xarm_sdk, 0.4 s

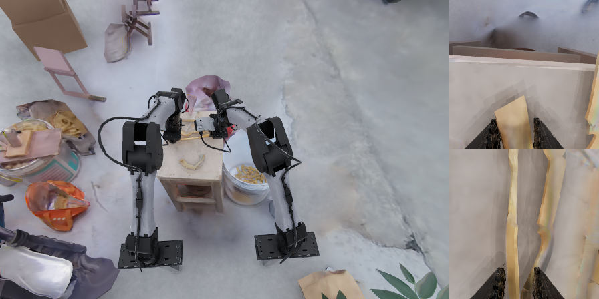R 468 11 22, 22 39 -89, 96 10 27, 22. L 452 177 14, 0 17 -99, 100 -4 0, 25. Camera -126 -10 874, 51 -3 -86, -6 -100 0
right.set_servo_cartesian([468.4, 11.3, 21.9, 163.0, -20.7, 102.0])
right.set_gripper_position(201)
left.set_servo_cartesian([452.0, 176.9, 13.8, -179.9, -9.7, 87.8])
left.set_gripper_position(223)

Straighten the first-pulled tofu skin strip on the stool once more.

right.set_servo_cartesian([460.5, 13.7, 9.5, 164.7, -20.6, 101.0])
right.set_gripper_position(6)
left.set_servo_cartesian([448.1, 179.2, -1.8, -178.9, -9.5, 87.6])
left.set_gripper_position(12)
